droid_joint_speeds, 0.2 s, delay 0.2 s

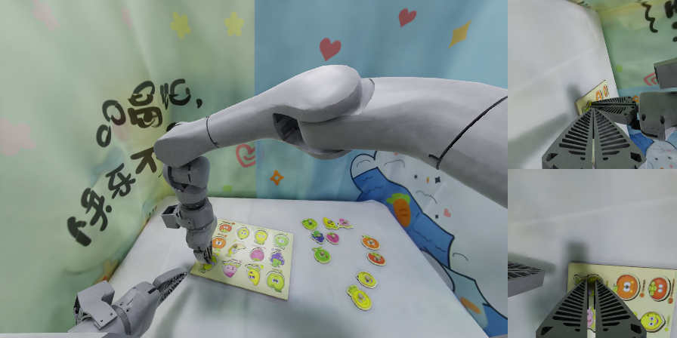R joints 29 23 -116 -61 109 -69 4, 224 173 25, 0 0 -100, 98 -18 0, 11. L joints 135 -3 -34 -147 -102 47 14, 156 220 69, 80 -34 -50, 38 -35 85, 0. Base. Camera -119 25 584, 84 0 -54, 0 -100 0

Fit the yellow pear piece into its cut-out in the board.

[-0.01, 0.01, 0.00, 0.02, -0.01, 0.00, 0.01, 0.95, 0.00, 0.00, 0.00, 0.00, 0.00, 0.00, 0.00, 1.00, 0.000, 0.000, 0.00]
